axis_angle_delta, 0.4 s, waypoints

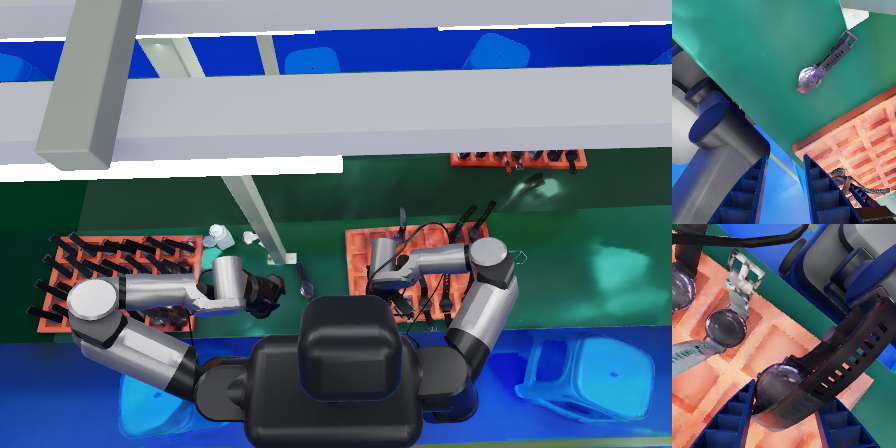R 224 -160 90, -21 -12 -97, -64 77 4, 44. L 219 151 216, 6 -28 -96, 87 -46 19, 30. Camera 28 -13 1344, 35 0 -94, -2 -100 -1

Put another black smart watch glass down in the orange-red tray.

right position: -0.4 -0.8 -1.2; rotation: -0.83 -0.12 -0.55 2.9; gripper: 0.0
left position: 2.8 7.6 -1.3; rotation: 0.43 0.23 0.87 31.7; gripper: 3.0
